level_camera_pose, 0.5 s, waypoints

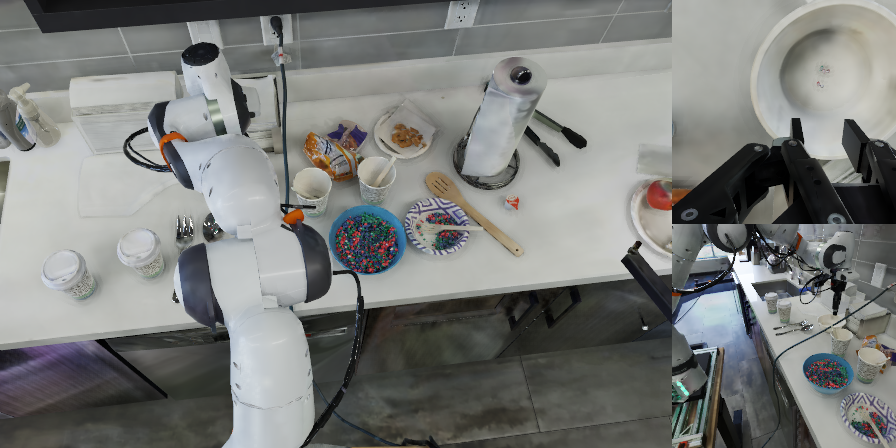R -226 1149 765, 2 100 1, -82 1 57, 35. Camera 1268, 1 89 46, 100 -1 0
R443787441502600501418501557035

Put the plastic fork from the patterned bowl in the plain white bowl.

R487772422500600500400500497035
